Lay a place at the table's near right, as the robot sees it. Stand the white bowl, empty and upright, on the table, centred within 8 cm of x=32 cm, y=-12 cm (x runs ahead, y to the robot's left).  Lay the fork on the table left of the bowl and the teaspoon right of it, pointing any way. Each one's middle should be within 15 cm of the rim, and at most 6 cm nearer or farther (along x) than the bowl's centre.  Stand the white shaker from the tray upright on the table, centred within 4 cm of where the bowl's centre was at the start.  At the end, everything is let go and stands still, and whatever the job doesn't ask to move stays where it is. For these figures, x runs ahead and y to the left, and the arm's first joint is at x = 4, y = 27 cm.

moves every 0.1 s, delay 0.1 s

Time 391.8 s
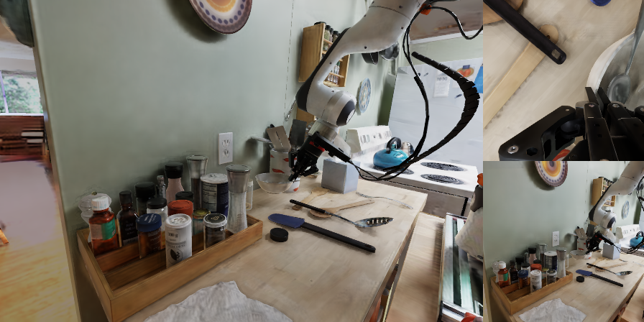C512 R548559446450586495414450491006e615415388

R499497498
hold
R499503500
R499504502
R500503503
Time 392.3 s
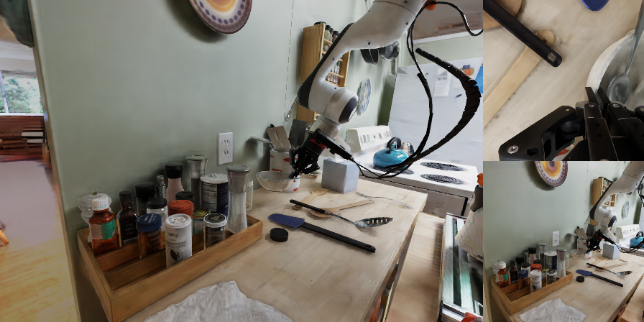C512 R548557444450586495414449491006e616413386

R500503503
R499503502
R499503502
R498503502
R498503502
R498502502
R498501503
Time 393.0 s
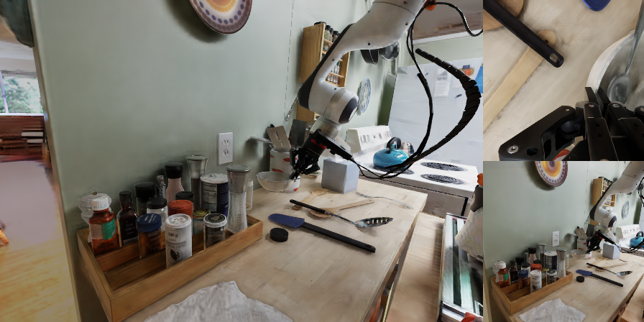C512 R548558444450586494414450492006e616413386

R498500503
R498500503
R499500502
hold
hold
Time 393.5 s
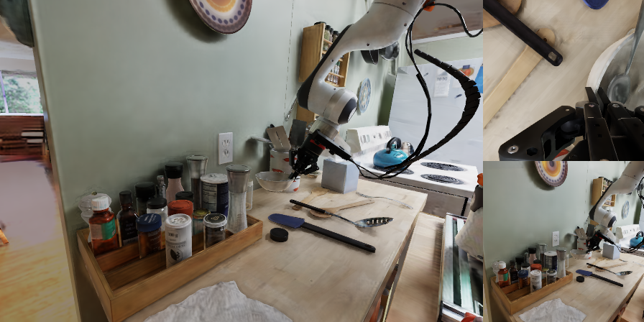C512 R548558445450586494414449491006e616414387

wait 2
R512500500
R523499500
R546498500500498500494
R566496498499497500494
R582491495499494501494
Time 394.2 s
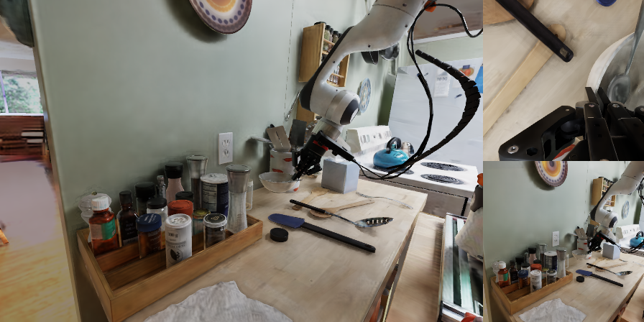C512 R553559447451587495414451490006e617413387

R590486492499493502494
R592482489499492502494
R591481486499491502494
R588482486498490503494
R586483488498489503494
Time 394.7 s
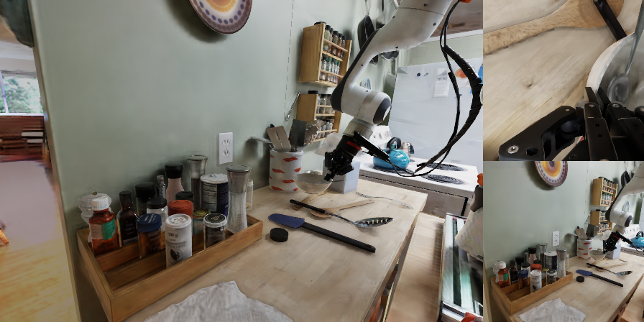C512 R586559449453588491414452482006e628410385

R584485492498489503494
R583486497499489503494
R580487503499489503494
R578488510499489503494
R575490520498489503494
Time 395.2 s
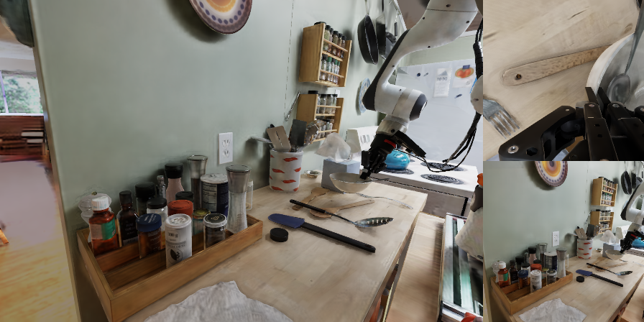C512 R620556450455588484417452470006e637409384

R574494527497489503494
R571499537497489503494
R569503544496490503494
R565506552496491503494
R563507557496491503494
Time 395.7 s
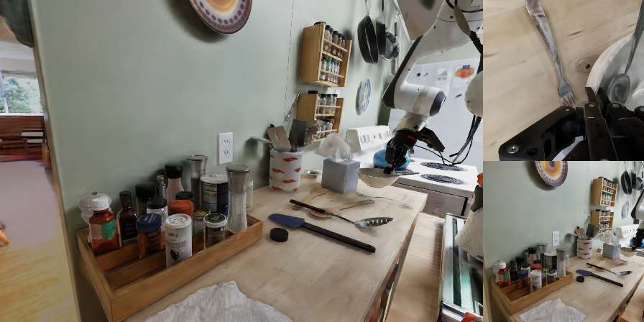C512 R649554462457588480421453460006e644414393

R558513557496494503494
R556519556496496503494
R542529542496497503494
R530537530496497503494
R514537516496498503494
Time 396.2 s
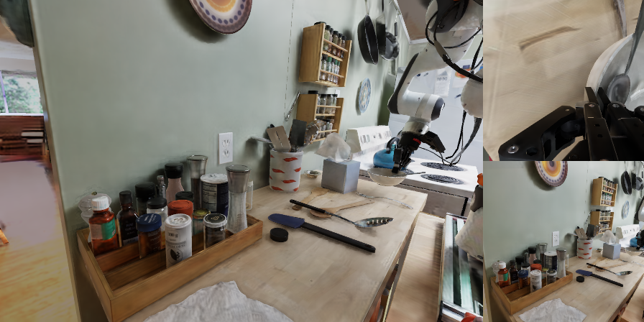C512 R670559481459588478423453457006e651427411

R503532509496498504494
R496522505497499504494
R495514504499500504494
R495505504500501504494
R495501503500501504494
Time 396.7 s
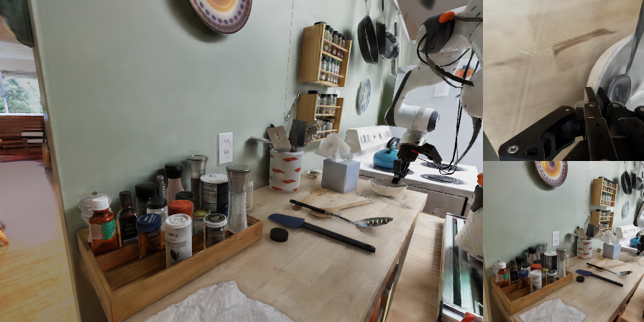C512 R674571483460588474424452456006e654436419

R495501503500501504494
R495502502500501504494
R495502502500502504494
R495501502500502503494
R495501502499501503526
R495501501499501502526
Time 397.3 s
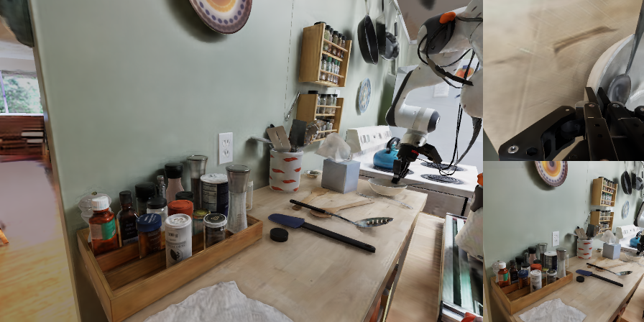C512 R674571484458587475425451456006e654437420

R496501500499500502525
R498500499500500501515
R500499499500500500506
R501499499
R501499499
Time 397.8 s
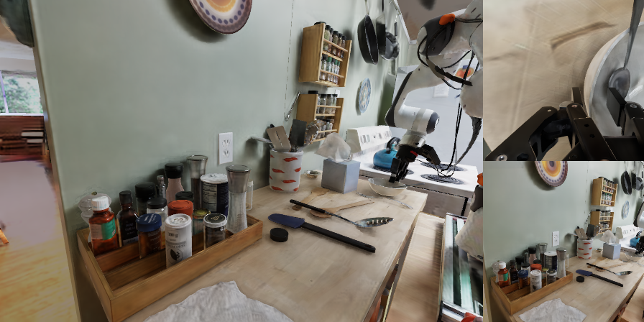C512 R673571484456586475425449457032e655437420

R501499499
R501499499
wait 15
R500500498
R500500498
R500500498
R503490500500499499508
R506480502500498498508
R510466498503492489506
R512456494505487482500
R507460482507483475500
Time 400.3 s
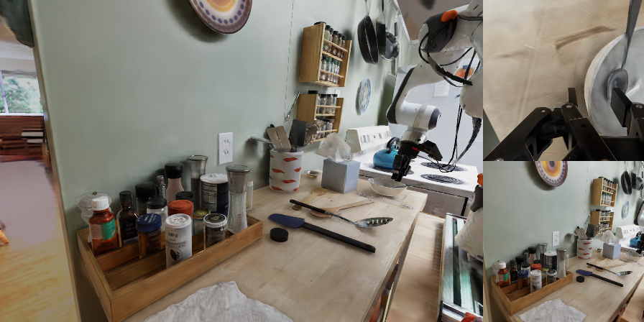C512 R676566485462589474425454453040e653434417

R500469472509481471500
R493482459510480470500
R490492451511480471500
R490497451510484476500
R490497453509487481500
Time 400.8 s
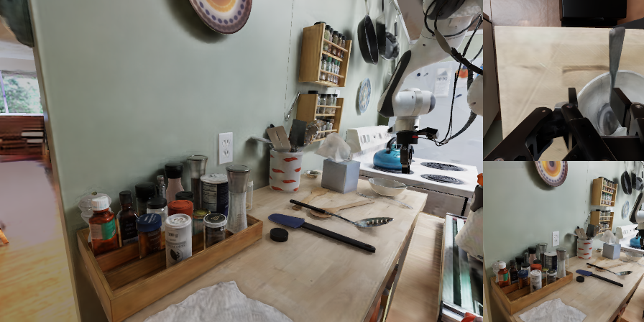C512 R679557475503597477430485430040e642420404

R493496468507493489500
R495496483506497495500
R498495495505500498500
R501496502504501499500
R501497504503501499500
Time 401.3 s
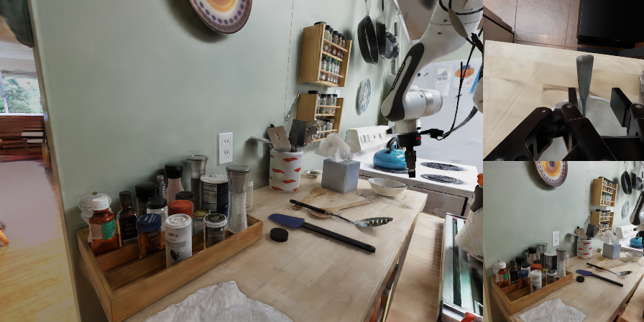C512 R676557464516597483437497423040e640413393

R500499505503501499500
R500499504
R499500502
R500500501
hold
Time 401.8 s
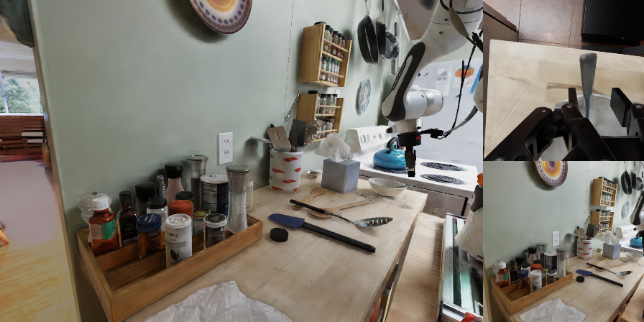C512 R676557465517597485436499423040e640413392

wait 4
R503509497499497500500
R505519494499494500500
R507525493499494500500
R509530494499495500500
R510528496499496500500
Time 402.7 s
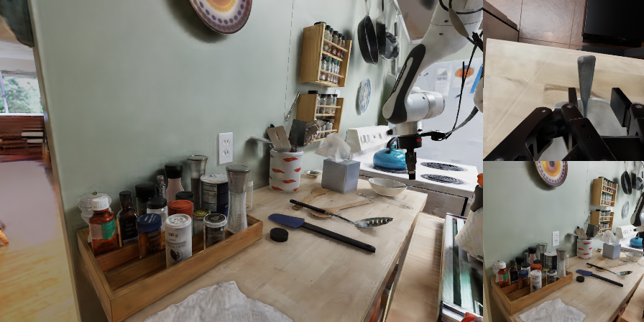C512 R677560463517597486438500421040e640413394

R509525499
R507519501
R504513502
R503509503
R502507503
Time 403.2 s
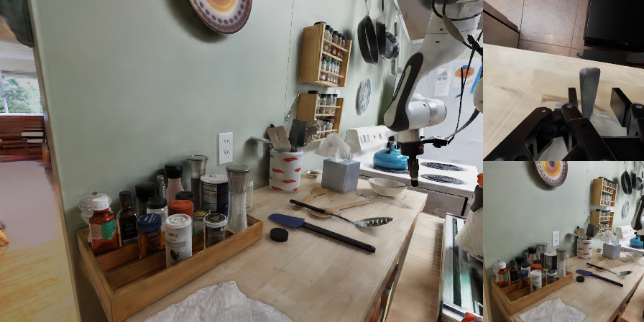C512 R679565462519597486440500420040e639415397

R502507504
R502507503
R502506503499500501460
R501505504500500501460
R501503505500500500463
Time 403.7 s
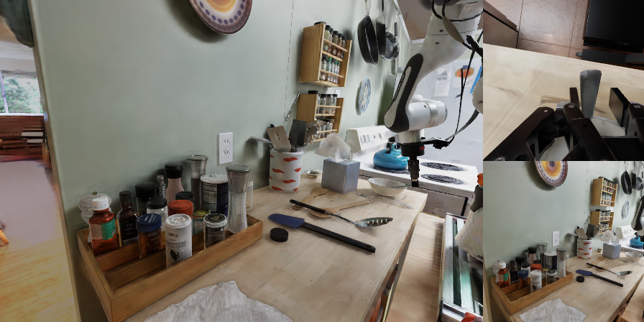C512 R679566462518597486440499420032e640416398

R500501504500500500473
R500492504504500505482
R500484503508500511482
R501476503512500516483
R502468501514500518490
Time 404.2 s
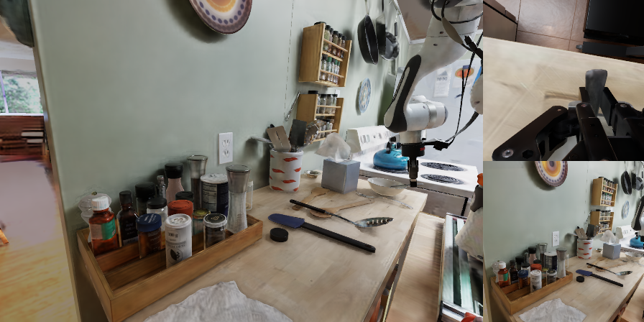C512 R679567464512599489440499420017e641416398

R500471497511500513490
R496477493507500507490
R492485490503499503490
R488491490
R489493490
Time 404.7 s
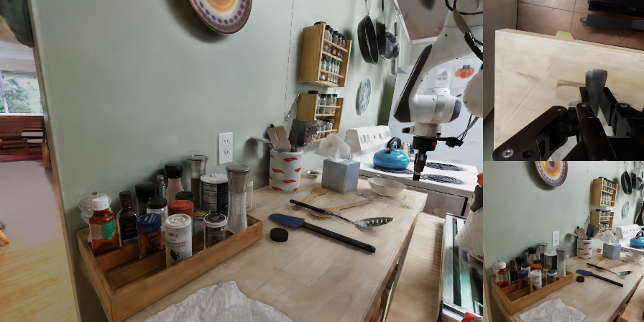C512 R682560466500600500440500420017e646413392

R492494491
R494493492
R496494494
R498496497
R499498499
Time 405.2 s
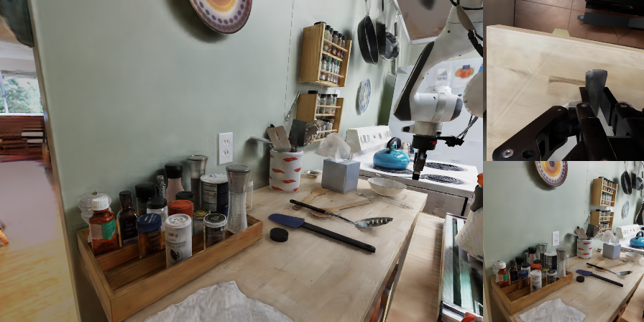C512 R679559464499600500440499420017e646412390

hold
R501502501
R501502501
R501502501
R501502501
R502502501
R502502501
R502502501
R502502501
R502502501
R502502501
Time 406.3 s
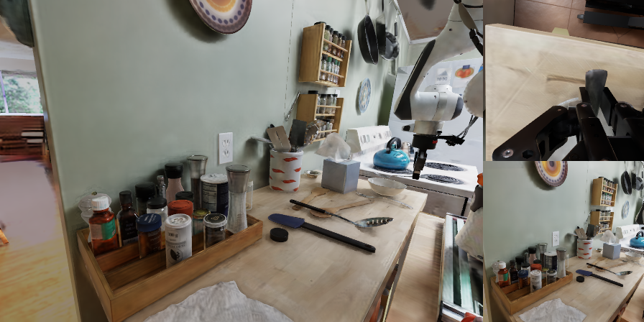C512 R679558464498600500441499420017e645411389

R502501502
R501500502
R501500503
R501499502
hold
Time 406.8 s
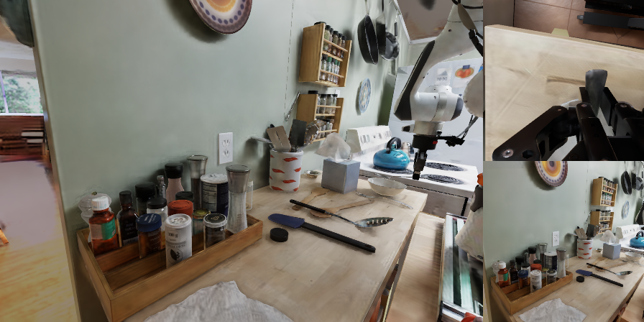C512 R679559464499600500440499420017e646411389

hold
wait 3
R507500511501502501490
R514499522502503502490
R526499543504507505490
R535501559506510509490
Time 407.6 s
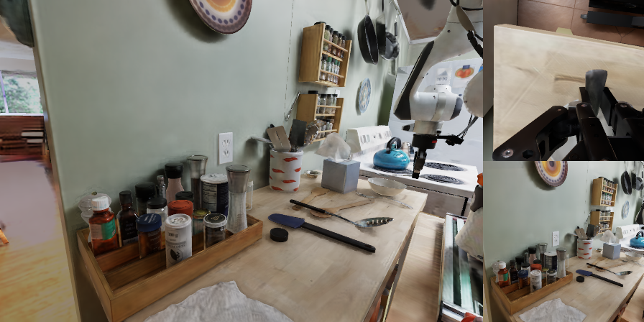C512 R682558469499600503439501421017e647413393

R534517559505510510490
R529534554504508509490
R516548536502505507490
R505555523500503506490
R499549514500501504490
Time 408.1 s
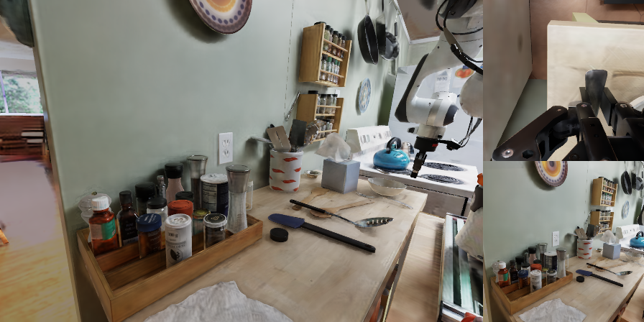C512 R693564483493599508431501427017e652421404

R498539511502501503490
R498527510503501502490
R498519509503501502490
R499509508503501502490
R499504507503501502490
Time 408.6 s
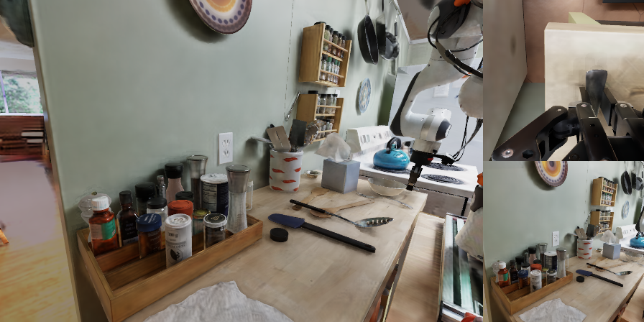C512 R693578485491599506431498427017e655429413

R499500506503501502490
R498500506503501501490
R498499505503501501515
R497500505503501502515
R498500503502501502515
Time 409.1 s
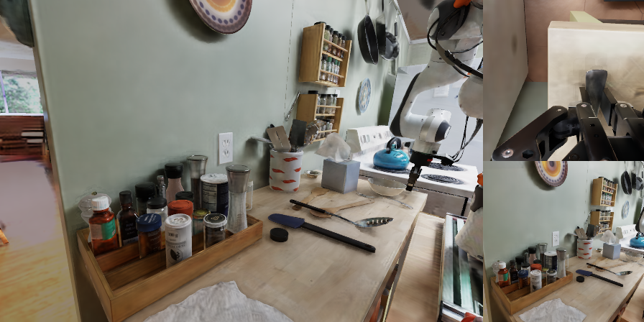C512 R693578486491599507431499427021e656430413

R499500501501501501507
hold
hold
hold
hold
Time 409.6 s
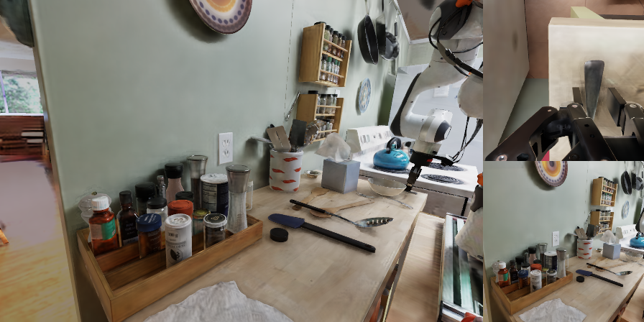C512 R693578486490599509431499428032e657430413

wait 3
R500487500
R500475500
R498450499
R495428496
R480413487
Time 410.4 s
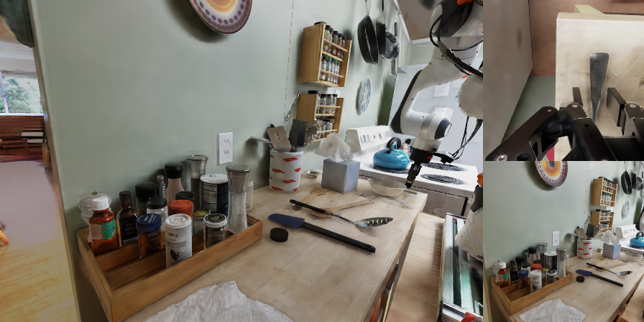C512 R694573489490599511431501428032e656427410

R466407478
R445418466497500501500
R430431458497501501500
R418452451496501501500
R413468448496501501500
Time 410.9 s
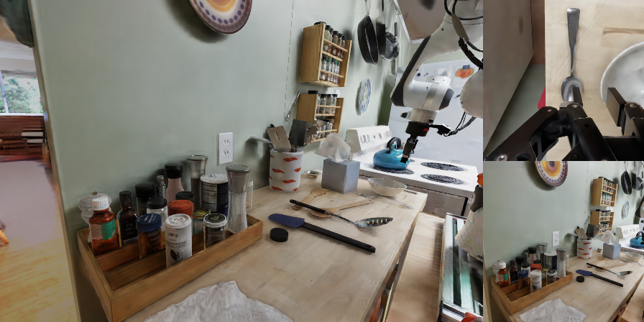C512 R680545488490599512431502427032e647413393

R412479447496501501540
R412484448497501500540
R415485450498501499540
R417485453499501499533
R418485455500501498524
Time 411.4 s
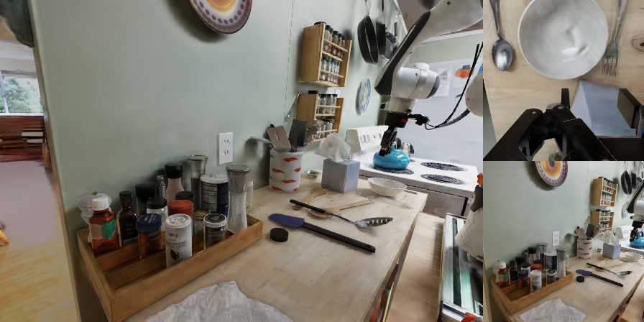C512 R647538475488599509432498427057e640406374

R420485456500501498514
R421486457501502498505
R422486458
R424487459
R424487460
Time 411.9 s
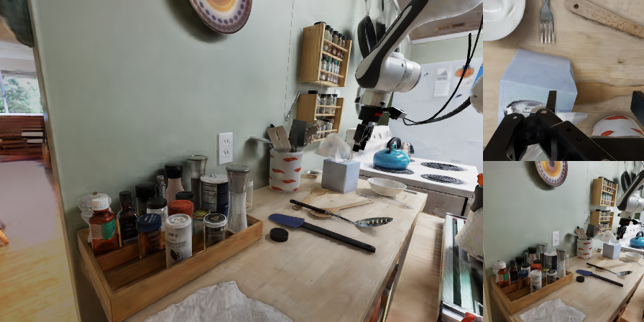C512 R613533463488599508432498427076e636404361

R425487461
R425488462
R426489461
R426489462
R425488463
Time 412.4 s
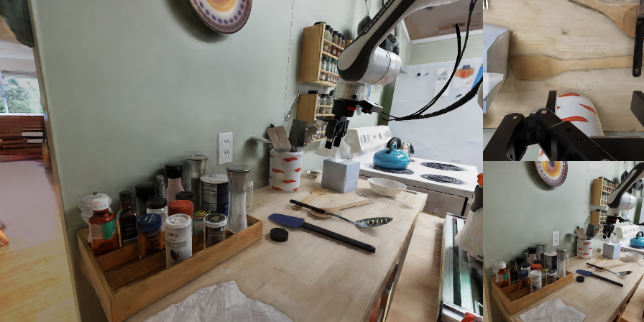C512 R582530451488599509432499427076e633404354

R425487463
R426488462499501498500
R426490461499500498500
R427493459499499499500
R428494457499498499500
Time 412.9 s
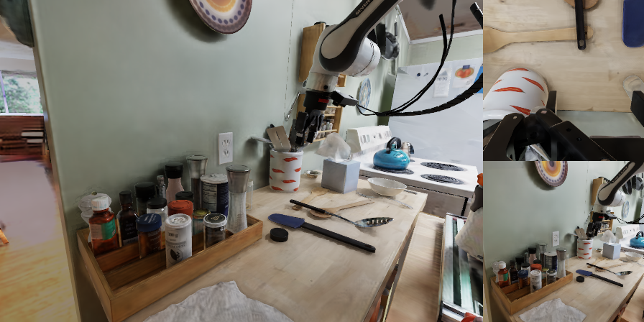C512 R551525436486598512432499426076e629405351

R429496454499497500500
R430496453500496501500
R431497450501495502500
R432497448502494503500
R434498445503494504500
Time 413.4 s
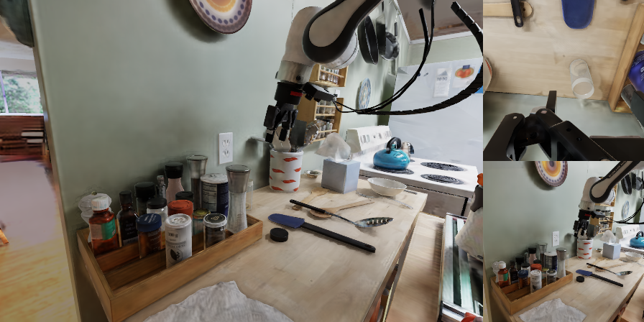C512 R523522417482598512438498422076e625405354

R437499441503494504500
R441500437503494504500
R444501434503493504500
R448502431503493505500
R451503429503493505500
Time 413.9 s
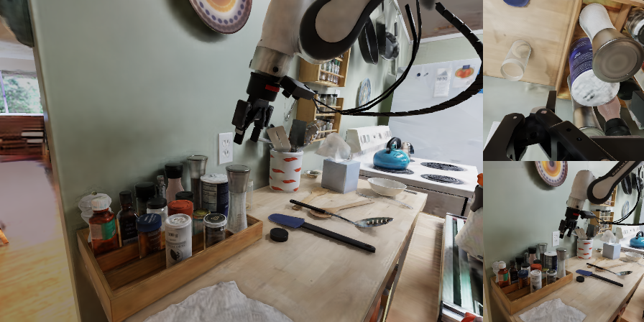C512 R500520393474595514446498416076e619407358

R453505427503494505500
R453506426503494505500
R453513427503495504500
R453520429502495504500
R459537442502496502500
